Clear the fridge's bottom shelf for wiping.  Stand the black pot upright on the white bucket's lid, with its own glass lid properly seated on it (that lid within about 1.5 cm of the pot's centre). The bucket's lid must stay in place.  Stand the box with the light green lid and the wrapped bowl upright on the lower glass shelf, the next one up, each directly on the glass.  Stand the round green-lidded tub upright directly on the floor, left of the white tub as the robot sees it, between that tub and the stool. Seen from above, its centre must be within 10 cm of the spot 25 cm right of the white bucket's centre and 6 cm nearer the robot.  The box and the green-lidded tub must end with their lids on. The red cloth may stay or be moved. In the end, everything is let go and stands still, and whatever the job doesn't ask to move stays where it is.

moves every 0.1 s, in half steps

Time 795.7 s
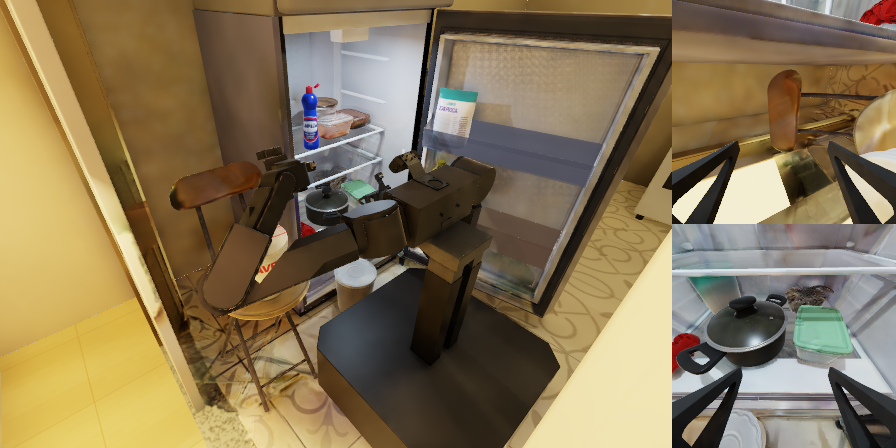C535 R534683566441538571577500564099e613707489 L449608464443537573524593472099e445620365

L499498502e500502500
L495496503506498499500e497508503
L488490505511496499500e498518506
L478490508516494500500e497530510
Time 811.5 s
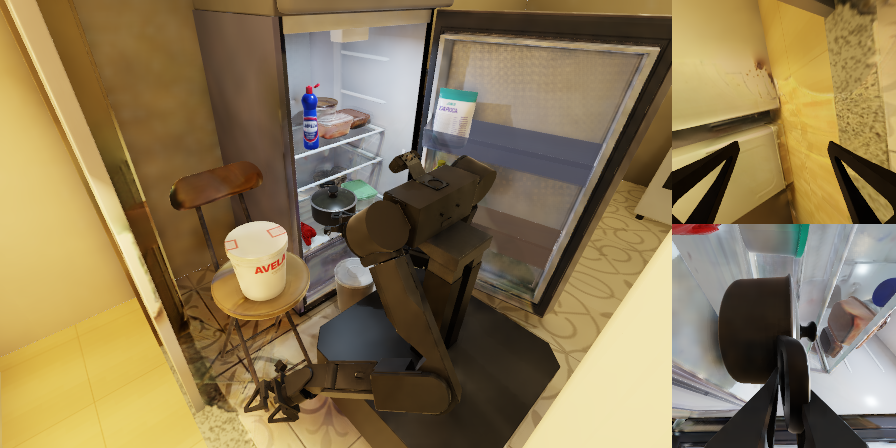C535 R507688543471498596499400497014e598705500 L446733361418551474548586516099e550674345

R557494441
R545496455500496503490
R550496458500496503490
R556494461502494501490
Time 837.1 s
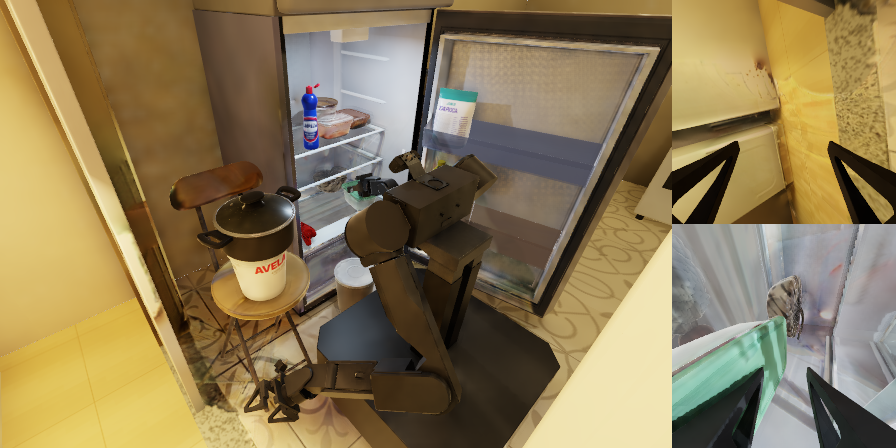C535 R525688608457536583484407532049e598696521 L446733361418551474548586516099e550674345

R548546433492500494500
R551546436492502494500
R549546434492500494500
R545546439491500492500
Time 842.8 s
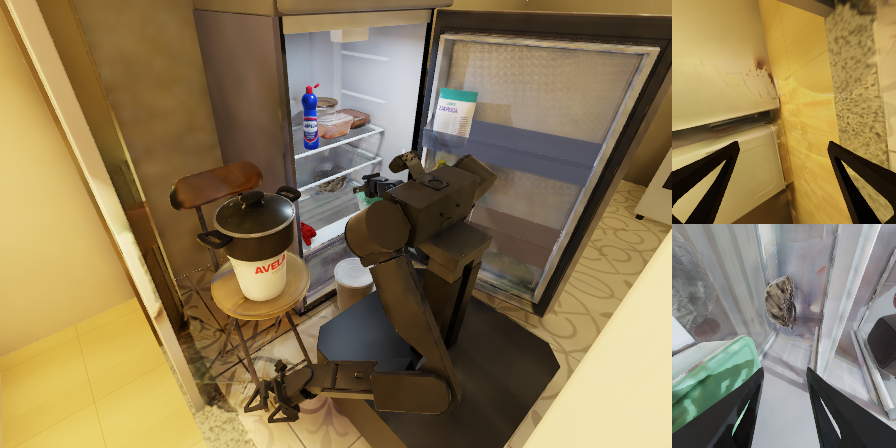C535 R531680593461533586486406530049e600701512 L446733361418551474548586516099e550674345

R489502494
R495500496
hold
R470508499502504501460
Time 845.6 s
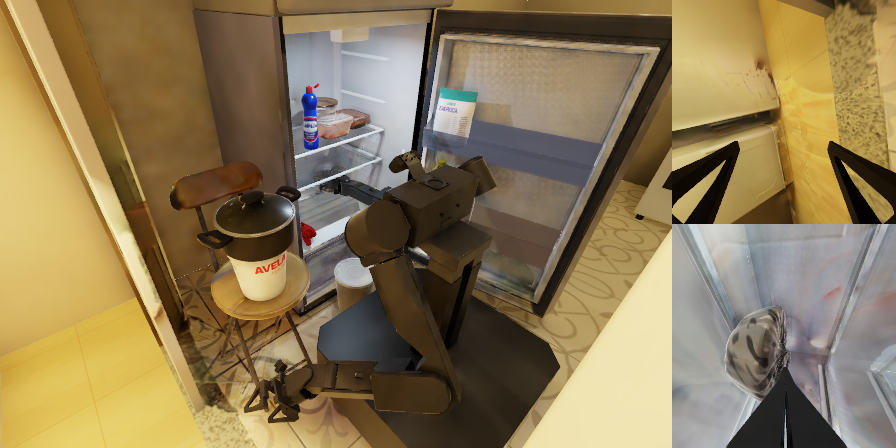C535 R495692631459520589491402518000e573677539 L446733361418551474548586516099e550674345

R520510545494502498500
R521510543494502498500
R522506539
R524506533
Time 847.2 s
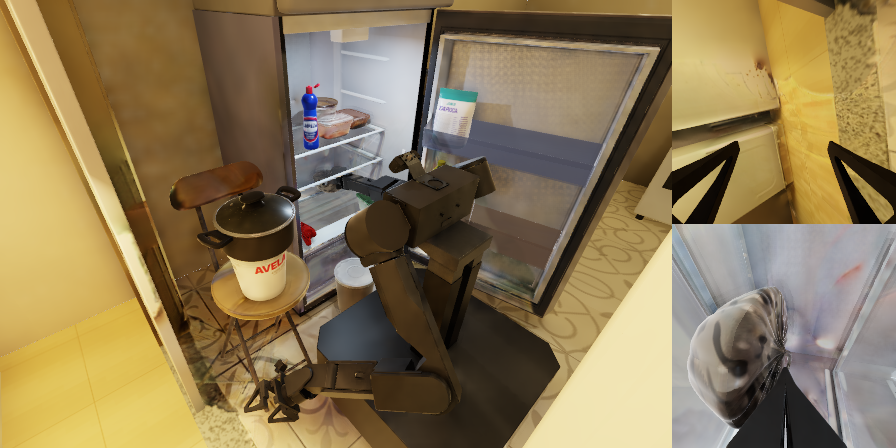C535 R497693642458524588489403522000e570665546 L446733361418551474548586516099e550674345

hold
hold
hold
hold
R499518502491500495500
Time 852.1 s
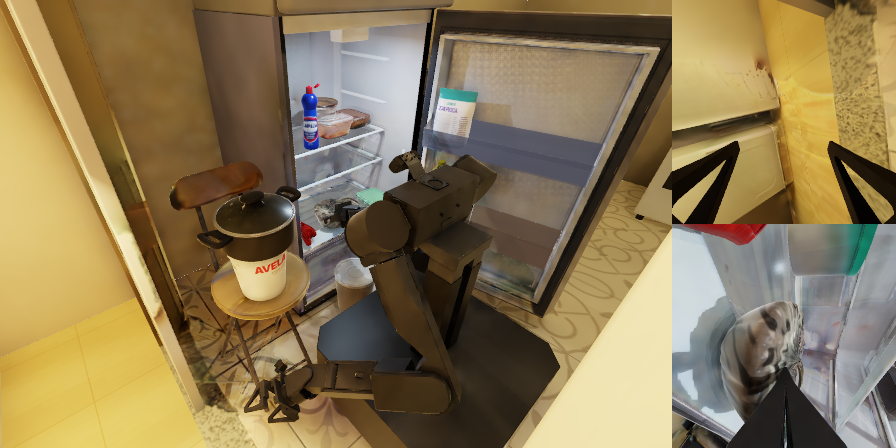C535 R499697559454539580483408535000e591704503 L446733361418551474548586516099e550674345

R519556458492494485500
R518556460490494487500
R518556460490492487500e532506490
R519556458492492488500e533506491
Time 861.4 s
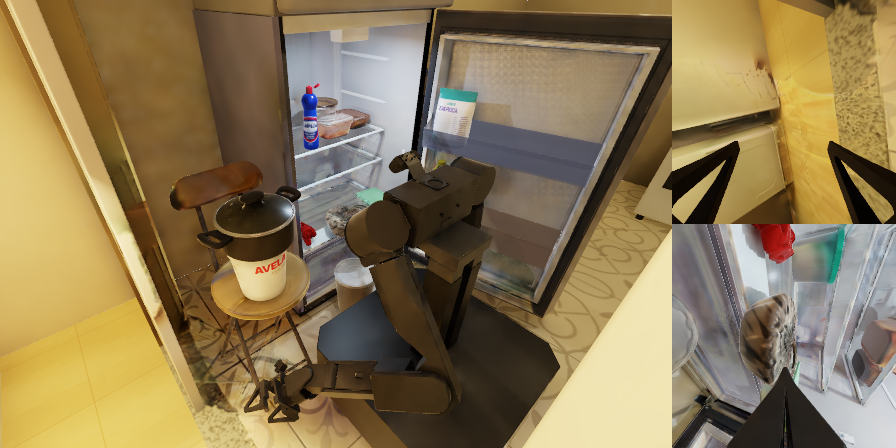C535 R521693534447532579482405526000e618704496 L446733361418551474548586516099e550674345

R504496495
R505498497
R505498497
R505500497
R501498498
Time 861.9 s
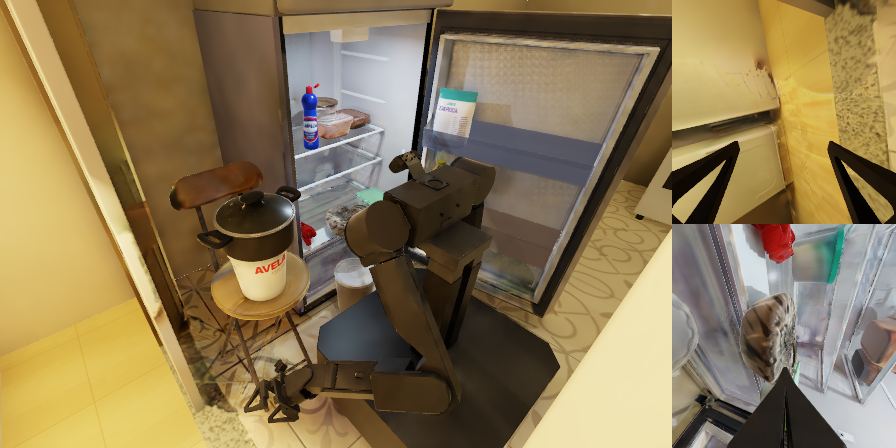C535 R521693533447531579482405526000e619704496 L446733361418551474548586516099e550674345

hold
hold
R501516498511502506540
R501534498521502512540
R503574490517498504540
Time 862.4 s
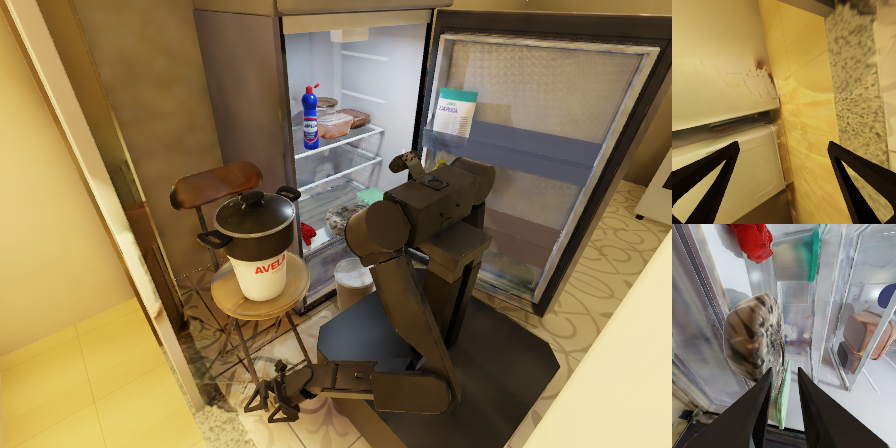C535 R522691533446516582494401515035e622704496 L446733361418551474548586516099e550674345

R505582491513498497540
R503560497510498500540
R500538500506500499540
R502536501505500497528
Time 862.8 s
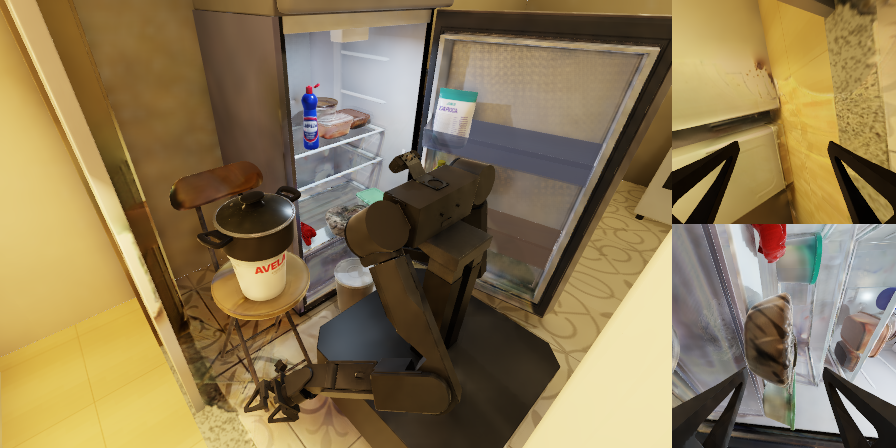C535 R522699533445508583497400507091e627703495 L446733361418551474548586516099e550674345

R501528498507500501514
R501534498506500499500
R503538497504500498500
R503534500506500499500
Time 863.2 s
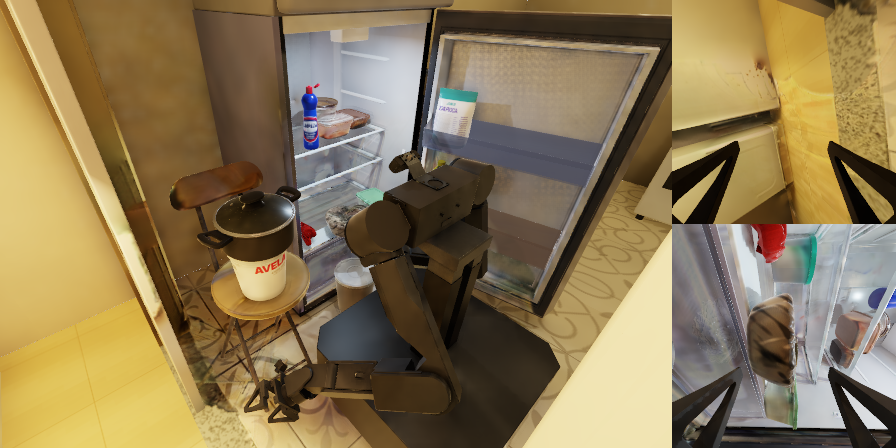C535 R522701533444501583501400502099e627703494 L446733361418551474548586516099e550674345

R503534500507500501500
R503530500
R501526498499500494500
R501514498
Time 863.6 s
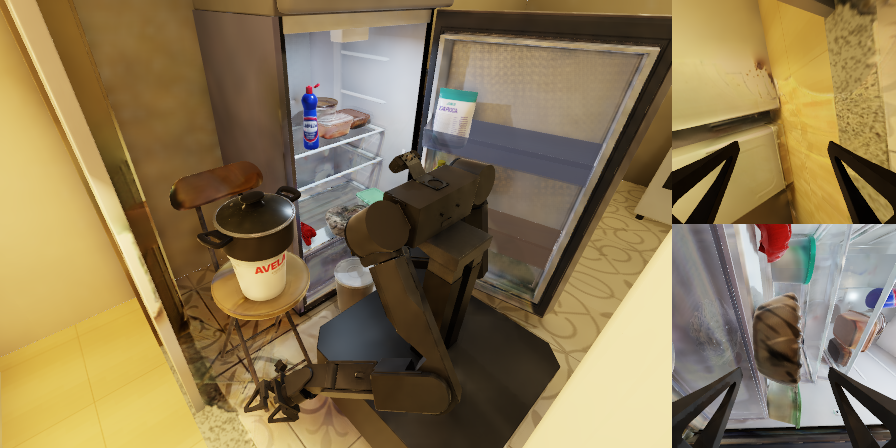C535 R522704532444498583502400499099e627702494 L446733361418551474548586516099e550674345

R500512500
R500512500
R500512500
R500508500
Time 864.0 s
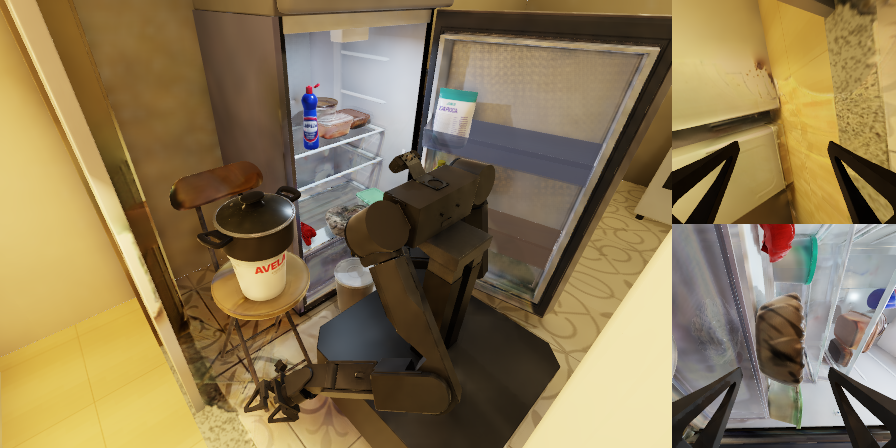C535 R522705533444499583501400499099e627702494 L446733361418551474548586516099e550674345

R500504500
hold
hold
R490502518
R481502536
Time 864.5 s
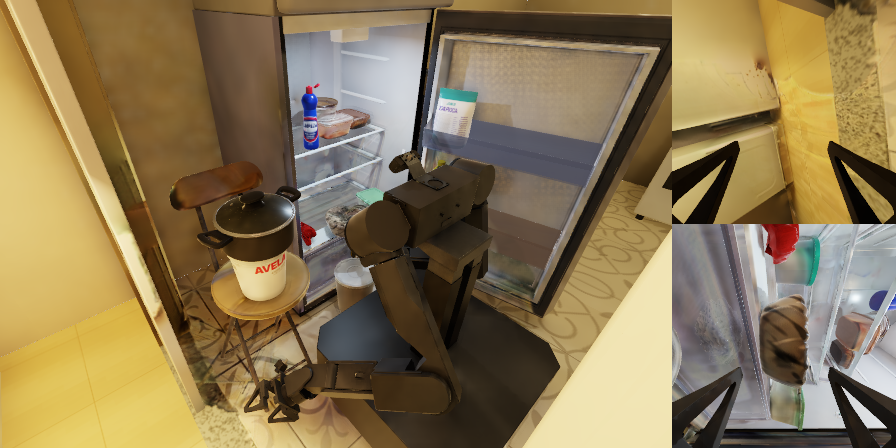C535 R521707533443501582499400501099e627702495 L446733361418551474548586516099e550674345

R477498546
R476486551
R483486543
R490492528
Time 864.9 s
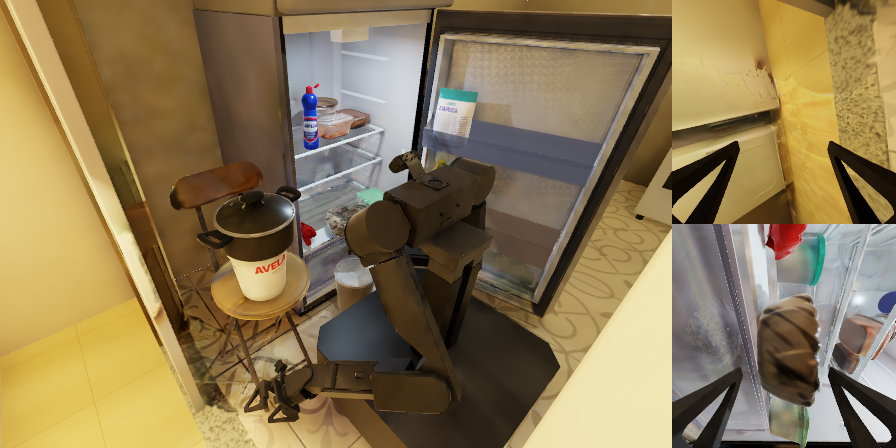C535 R518707539443501582499400500099e624702499 L446733361418551474548586516099e550674345

R491492524
R490490525
R487490528
R488488527
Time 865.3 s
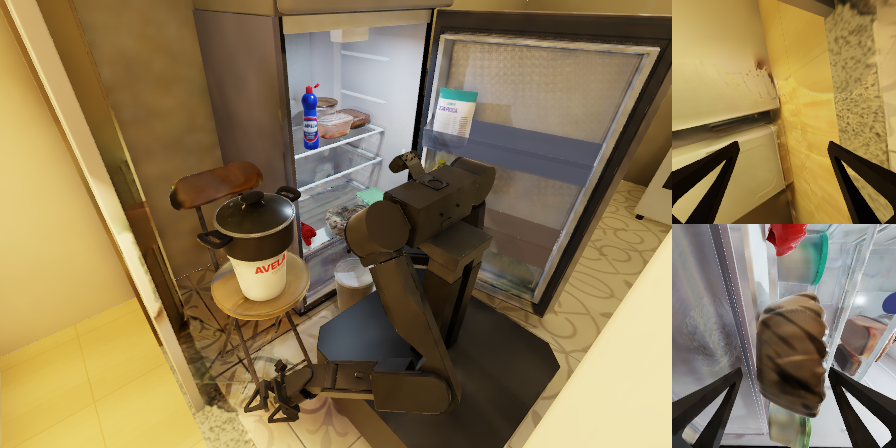C535 R517707542443501582498400500099e622702500 L446733361418551474548586516099e550674345

R488488524
R488488524
R488488521
R490486515
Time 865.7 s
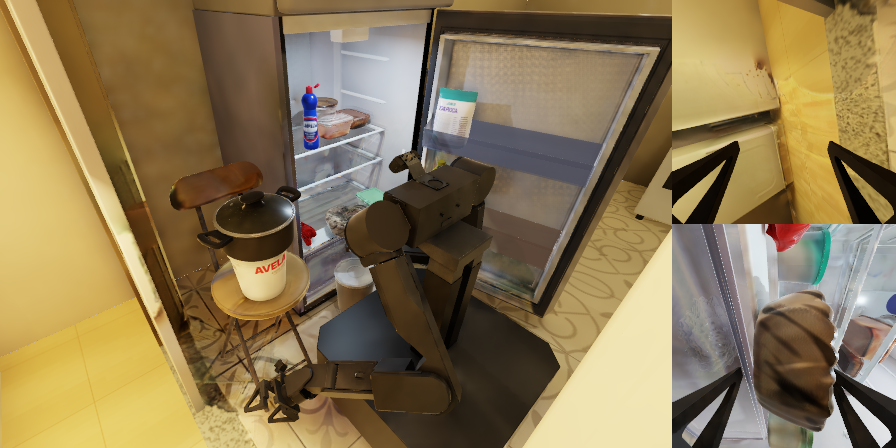C535 R516707544443501582498400499099e621702501 L446733361418551474548586516099e550674345

R492488509
R494488508
R495488509
R495488509
R495488506
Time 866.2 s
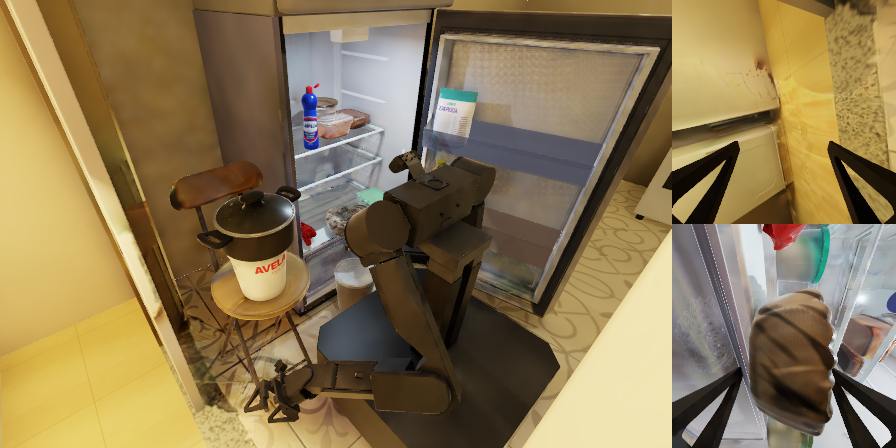C535 R515707545444500583499400500099e621702501 L446733361418551474548586516099e550674345

R496492505
R499496502
hold
R500498500500500500460
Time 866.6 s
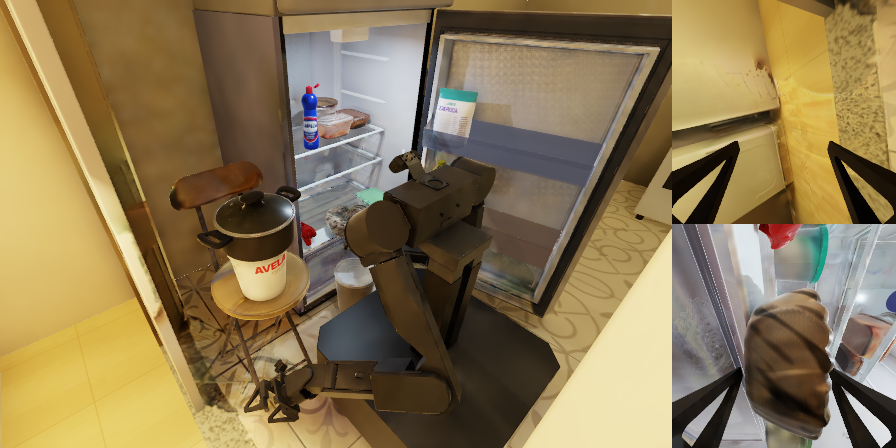C535 R515706545444500583499400499092e620702501 L446733361418551474548586516099e550674345

R500498500500500500460
R500498500500500500460
R500498500500500500460
R500498500500500500460
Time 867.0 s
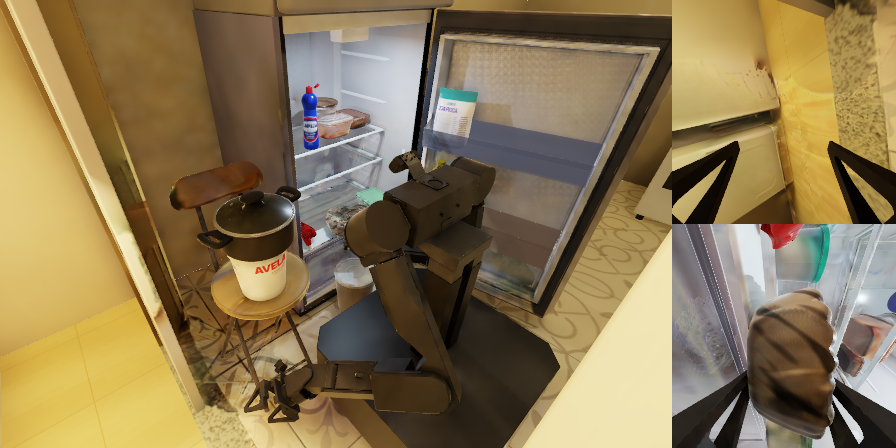C535 R515706545444500583499400500071e620702501 L446733361418551474548586516099e550674345

R500498500500500500460
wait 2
R495486491
R490472481
R488452474
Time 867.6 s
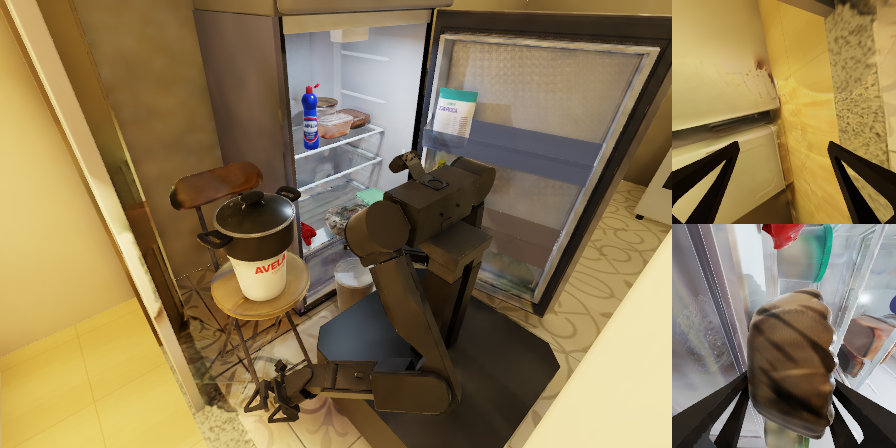C535 R515706544445503584496400501071e619703501 L446733361418551474548586516099e550674345

R488438474
R491442480502498510490
R492454485504498511490
R492472491504498508490
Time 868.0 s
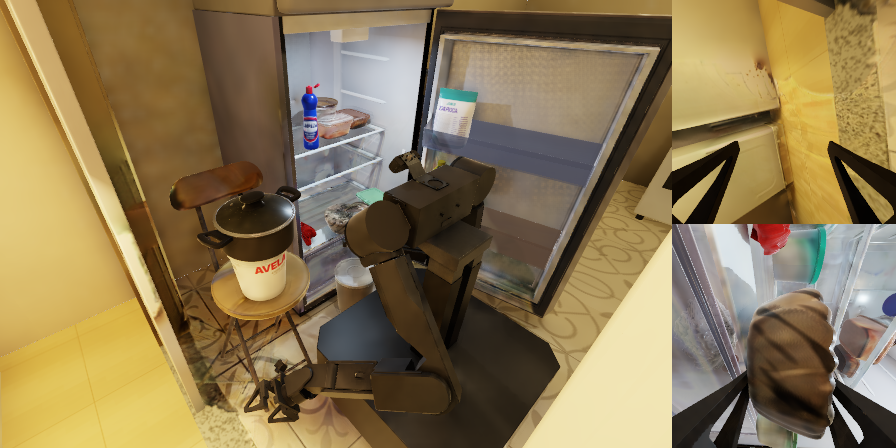C535 R514701542446504584496400502071e619703500 L446733361418551474548586516099e550674345

R494478492503498505490
R494476492503498505490
R494478492503498505490
R494478495503498505490
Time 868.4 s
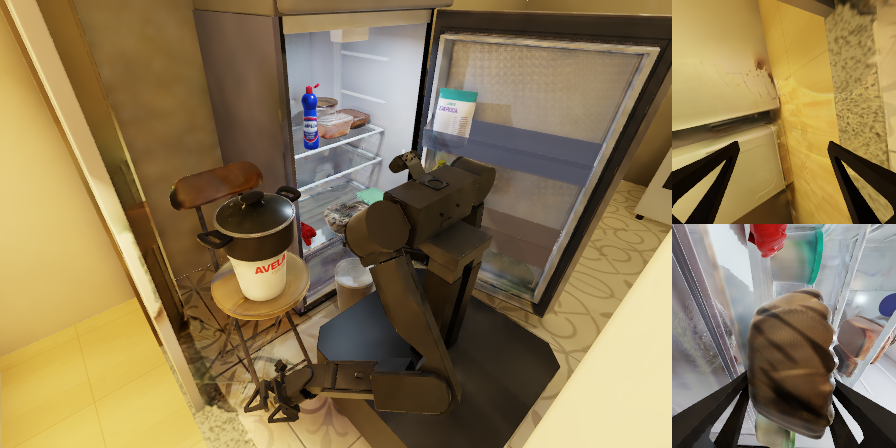C535 R514700542445502584497400501071e619703500 L446733361418551474548586516099e550674345

R495484496
R497490500
R497494500
hold
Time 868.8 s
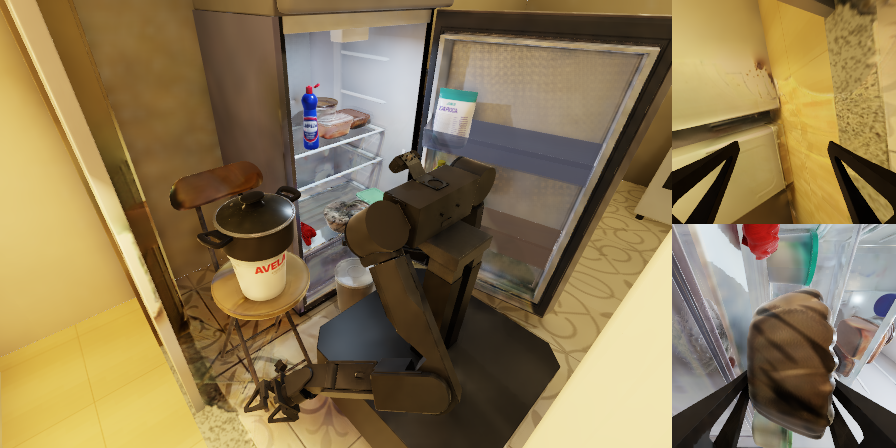C535 R513698542445501583498400500071e618703501 L446733361418551474548586516099e550674345

hold
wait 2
R518464513502510501490
R535430527503522503490
R543396539506526508490
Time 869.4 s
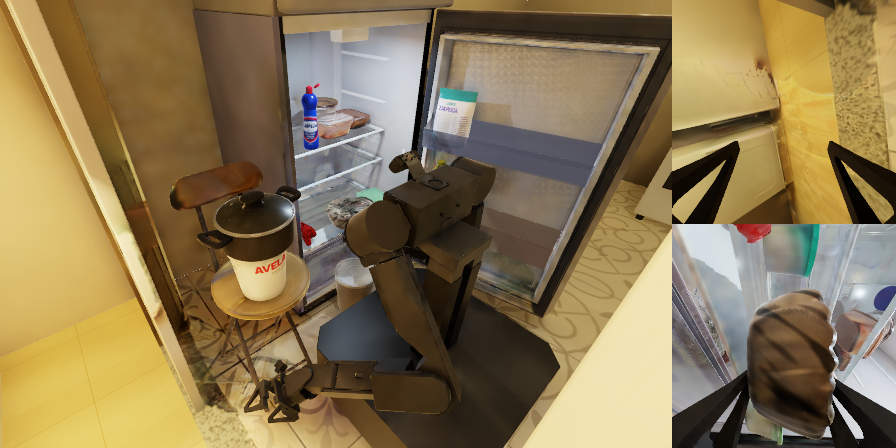C535 R517692543452501588496400500071e618703501 L446733361418551474548586516099e550674345

R544388547508526509490
R546394548506520508490
R549402548503518505490e485500508
R546408554502516504490e480498515
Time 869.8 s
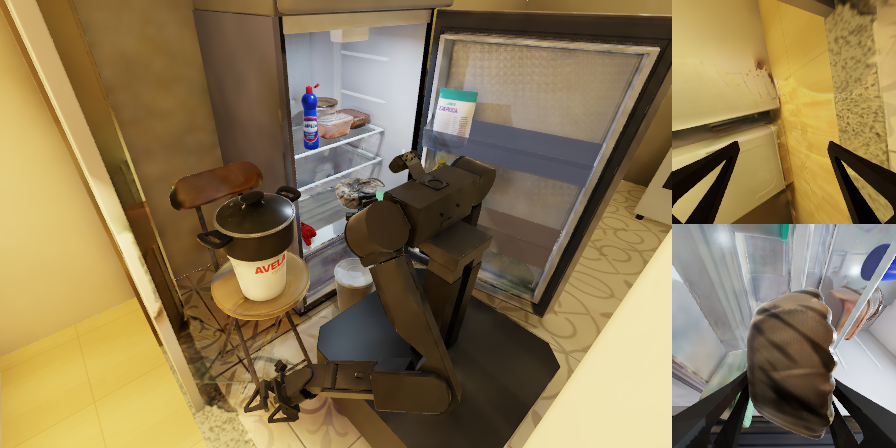C535 R525674552465498594497400497071e614703504 L446733361418551474548586516099e550674345

R543408561502514507490
R525412573502512507490
R518420582505512504490
R502440582503510503490
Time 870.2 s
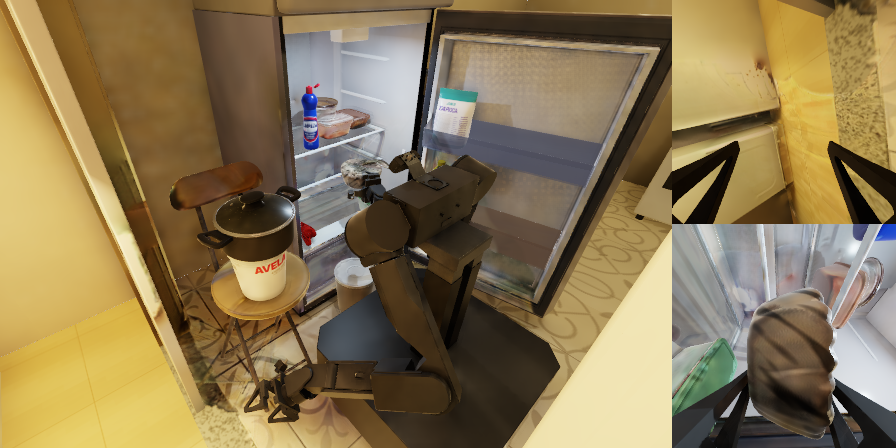C535 R529657565471495596500400495071e607701512 L446733361418551474548586516099e550674345

R493460577500508500490
R488484571497508497490
R484494573495508496490
R480494577495506496490
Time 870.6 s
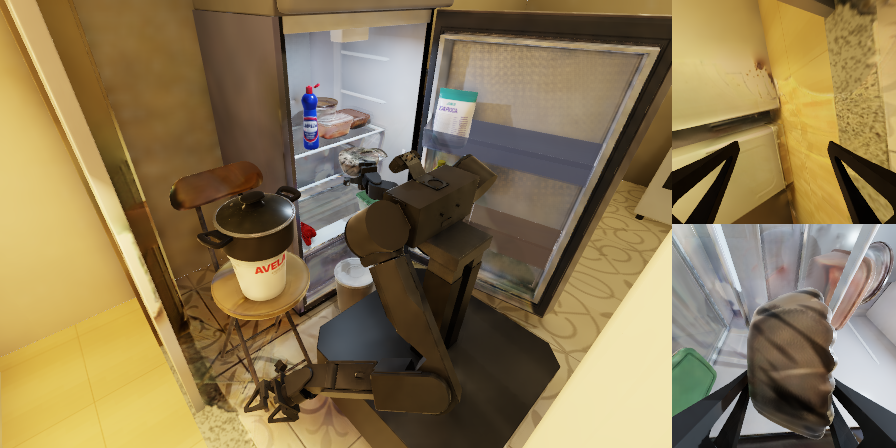C535 R526651575474494597501400494071e601697519 L446733361418551474548586516099e550674345

R482496571497506497490
R487506569497504497490e478486521
R488520565495502496490e487490515
R494526555493504496490
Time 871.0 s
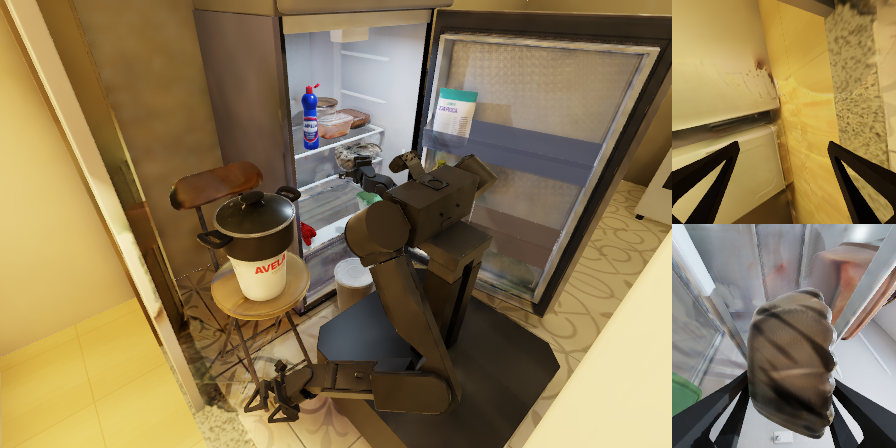C535 R521650587475495597500400495071e596694524 L446733361418551474548586516099e550674345

R498532540493500496490
R504534529496498499490
R508538525495498496490
R513538521495500493490
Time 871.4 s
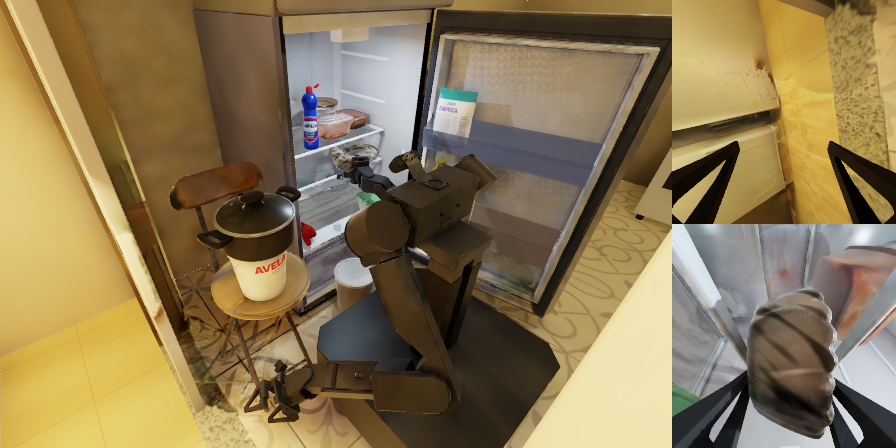C535 R519653590472496596502400497071e596694525 L446733361418551474548586516099e550674345

R515534526495502493490
R512528526495504496490
R511526525497504497490
R509526523
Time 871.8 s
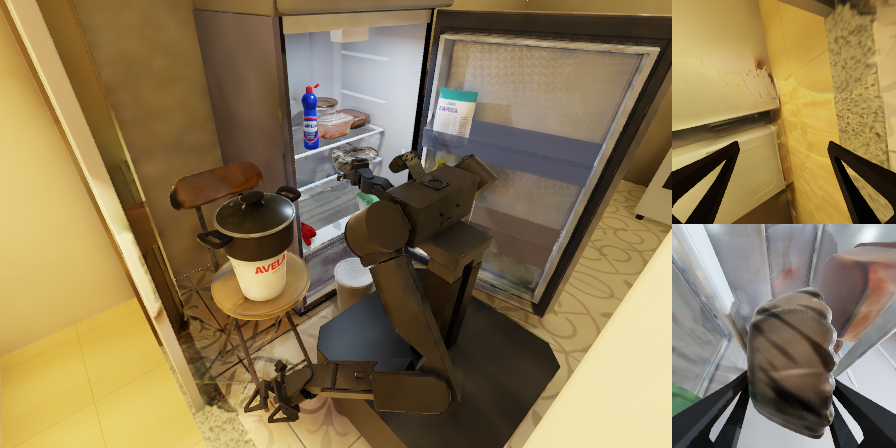C535 R519656592472497596502400497071e597694525 L446733361418551474548586516099e550674345

R509528523497502495490
R510530526497504495490
R511522522497504495490
R512518517497504495490
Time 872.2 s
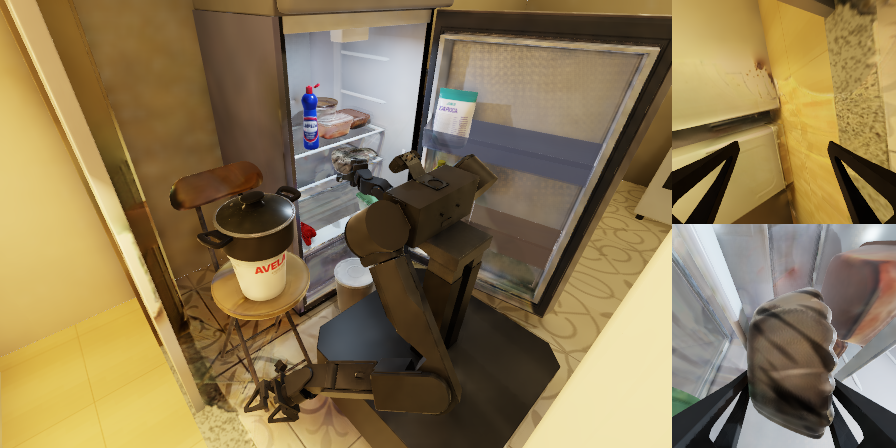C535 R518658593472498596501400498071e597694525 L446733361418551474548586516099e550674345

R513516516
R513516516
R513516516
R511516515
R513516513
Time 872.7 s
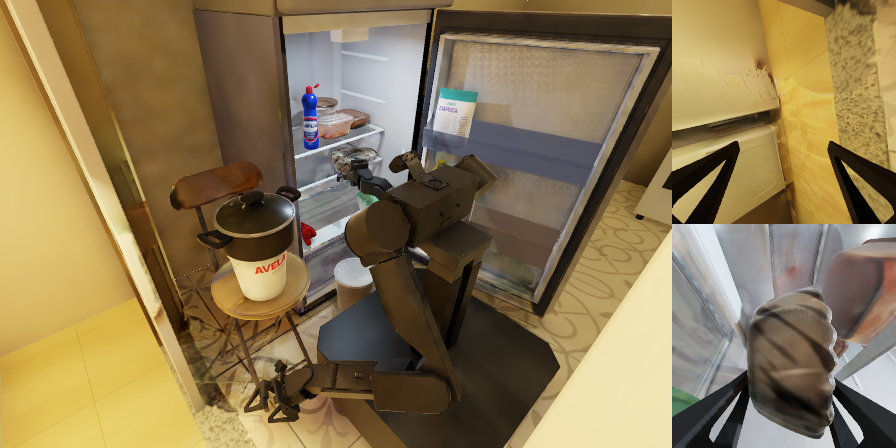C535 R519658594472498596501400498071e597694525 L446733361418551474548586516099e550674345

R508512509
R505510504
R502510501
R502510501
R502510501
R502510501
R502508501
R500508500
R499506502
R499504502
R499504502
R500506500
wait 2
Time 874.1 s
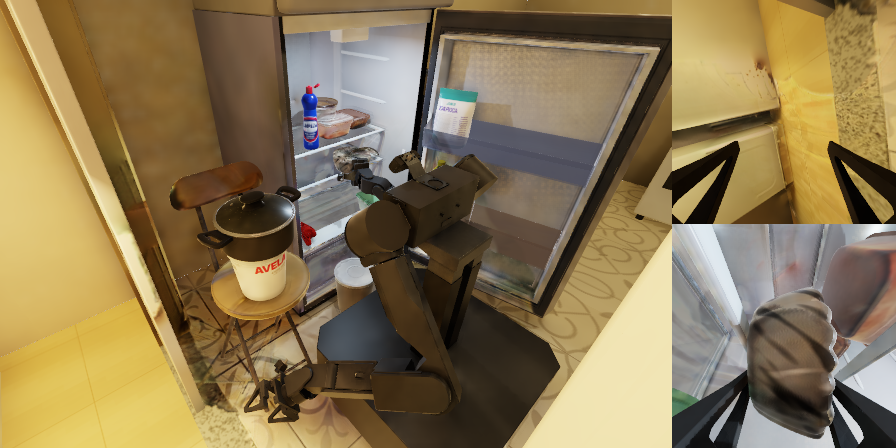C535 R520658595473498596501400498071e597693525 L446733361418551474548586516099e550674345

R500502500500500500530
R500502500500500500530
R500502500500500500527
R501492496502498501508
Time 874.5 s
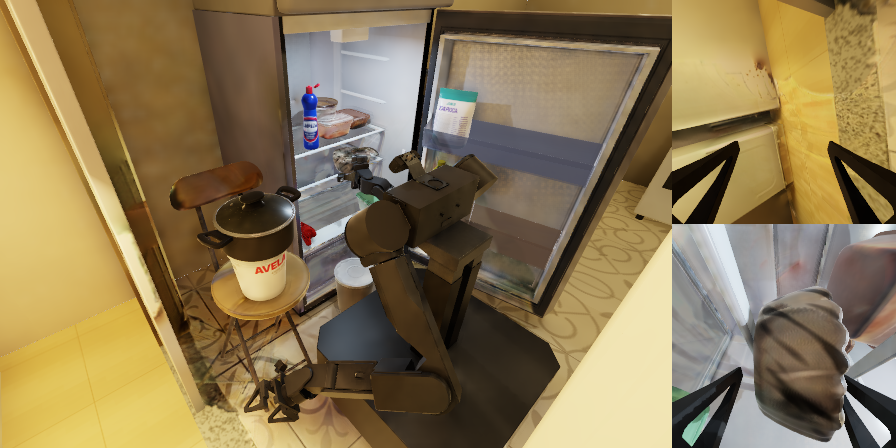C535 R520659596473499596499400499099e598693525 L446733361418551474548586516099e550674345

R499492494
R498492496
R498494496
R506494468
R514496442
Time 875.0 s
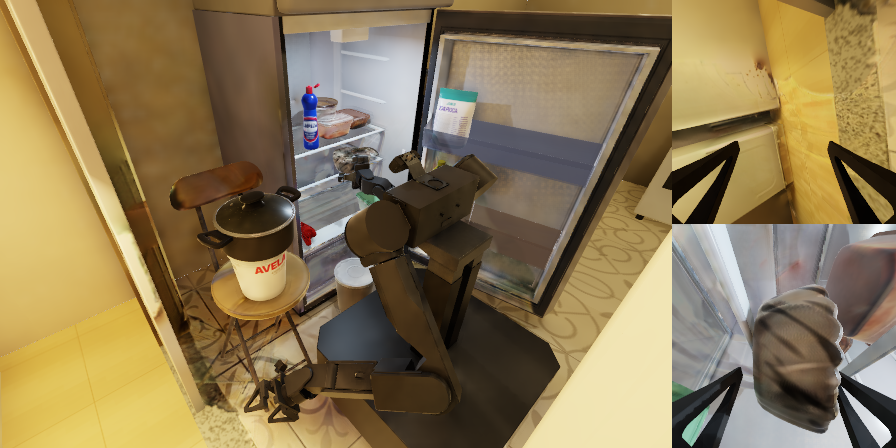C535 R522659593474499597499400499099e598694525 L446733361418551474548586516099e550674345

R514480433
R509462440497498500500
R493444468
R483434496499496507500
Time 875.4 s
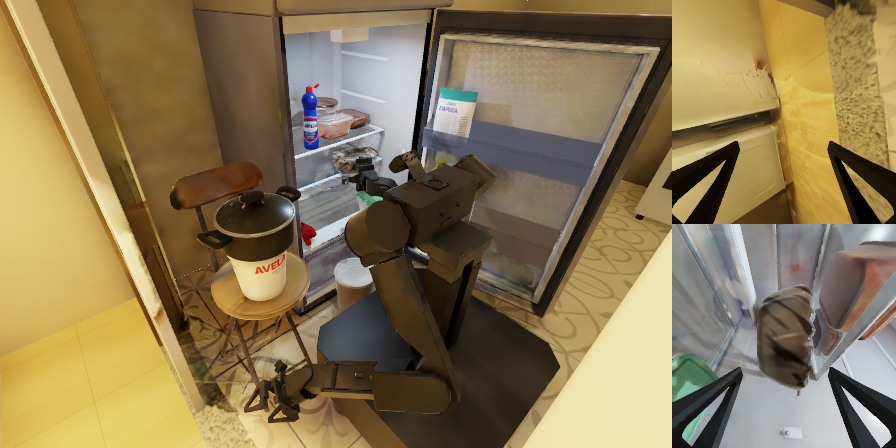C535 R524656585474502596496400501099e599696521 L446733361418551474548586516099e550674345

R483454530
R486472545501500506500
R481500552
R481508557
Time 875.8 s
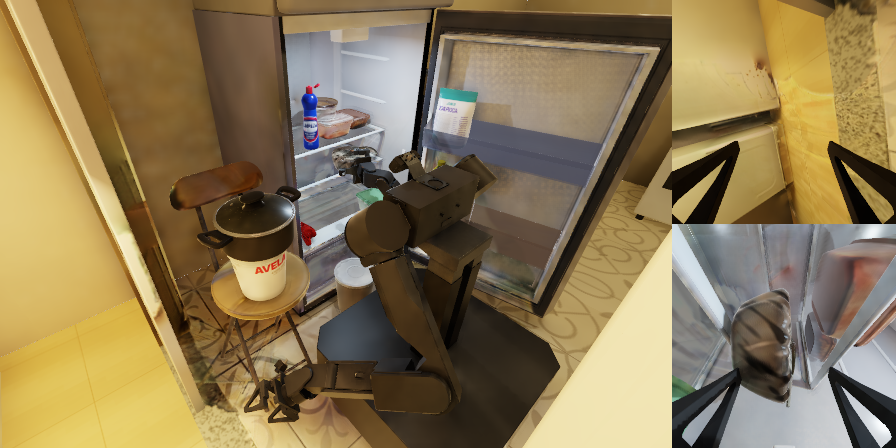C535 R521650592472502596499400501099e594692527 L446733361418551474548586516099e550674345

R486502558
R491500552
R495498543e486488514
R495500527e488494505
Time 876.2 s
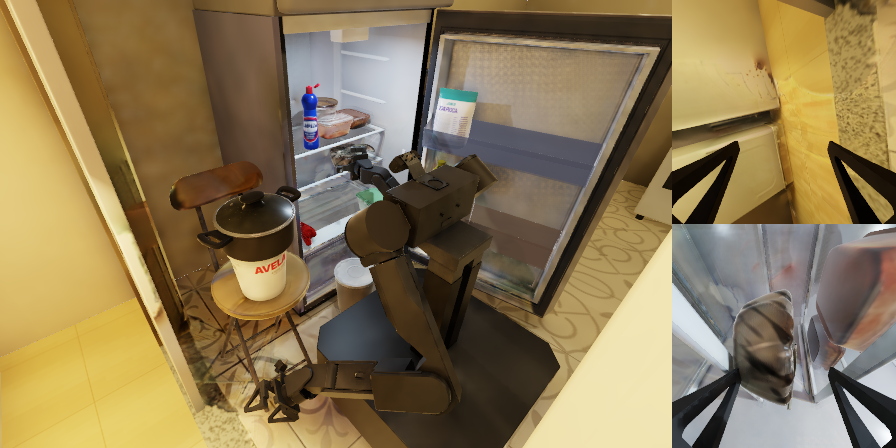C535 R519651600472502596498400502099e593690530 L446733361418551474548586516099e550674345

R496498523
R492498519
R492496522
R492496522
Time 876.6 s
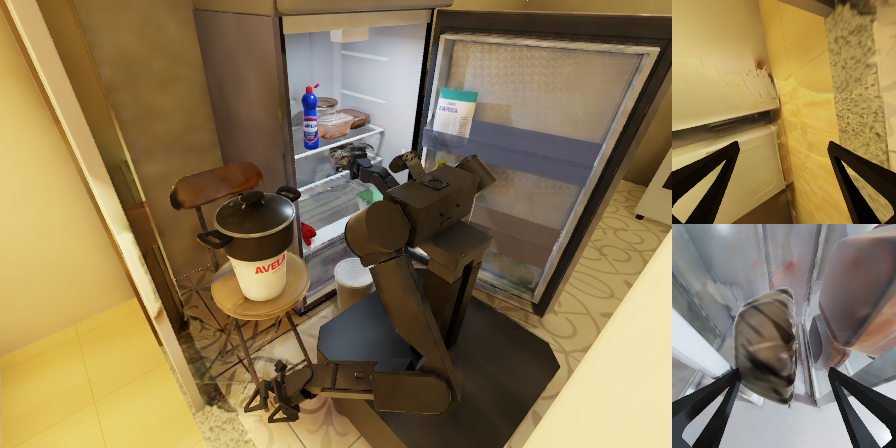C535 R518651603472502596499400502099e592689531 L446733361418551474548586516099e550674345

R492496522
R493496521
R496496517
R498496514
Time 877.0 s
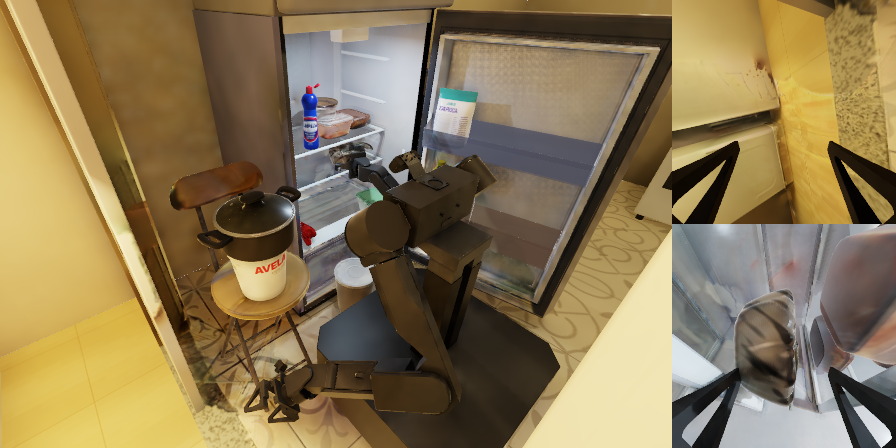C535 R517651605472503596499400502099e591688532 L446733361418551474548586516099e550674345

R500494510
R501494508
R501494508
R501494508
R501494508
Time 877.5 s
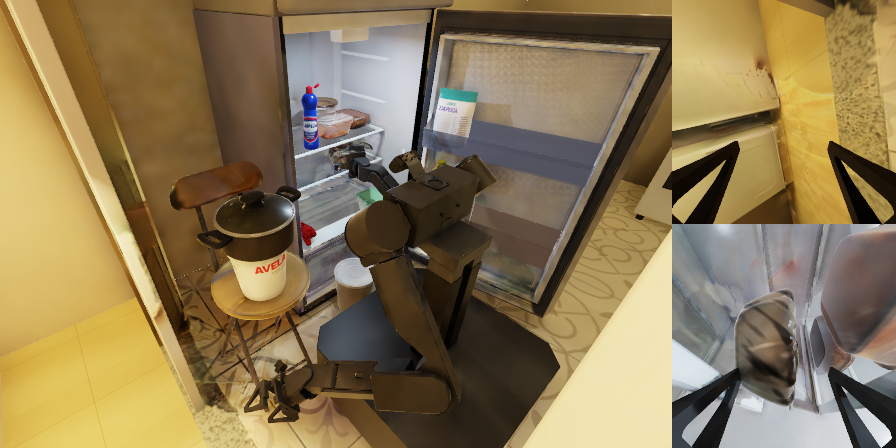C535 R517651605472503596499400502099e591688532 L446733361418551474548586516099e550674345

R501494506
R500496503
R502496501
hold
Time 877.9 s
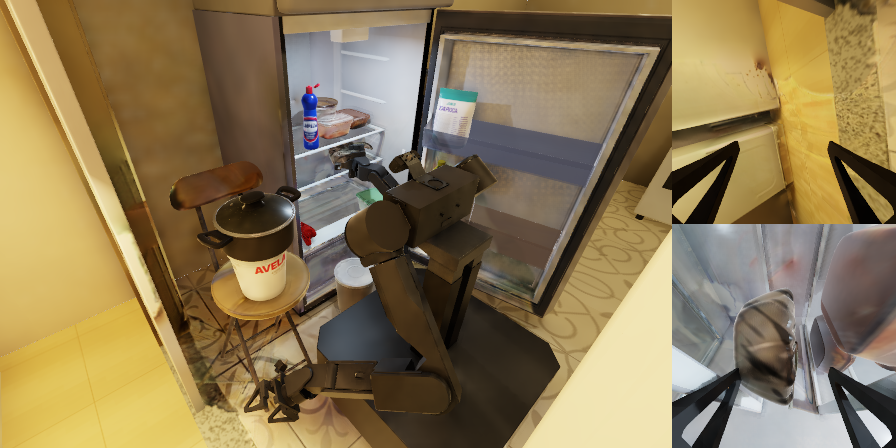C535 R517651606472503596498400502099e591688533 L446733361418551474548586516099e550674345

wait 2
R506498477
R514496452
R515498432
R514510423
